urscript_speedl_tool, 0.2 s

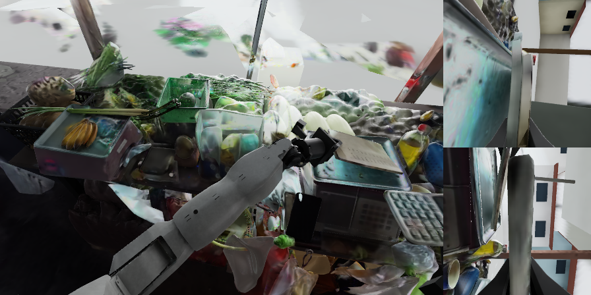R 458 440 174, -5 1 100, 0 -100 1, 16. L 353 474 463, 89 24 39, 24 -97 5, 14. Base. Head 10 47. Camera 685, 0 73 69, 100 -1 0

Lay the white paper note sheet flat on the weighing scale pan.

speedl(in_tool([0.000, 0.000, 0.000, 0.00, 0.00, 0.00]), a=5) # right
rq_move(255) # right
speedl(in_tool([0.032, 0.018, -0.002, 0.18, -0.03, -0.04]), a=5) # left
rq_move(178) # left
set_base([0.000, 0.000, 0.00])
set_head([0.00, 0.00])
